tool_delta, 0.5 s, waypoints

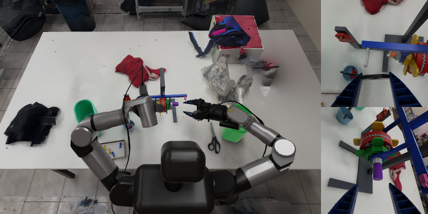R 137 986 580, -83 40 40, -3 -74 67, 50. L -96 909 542, -12 81 57, 98 0 19, 45. Camera 1157, -1 86 51, 100 1 0

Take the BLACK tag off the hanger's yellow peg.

R500500500500500500499 L491480512502495498485
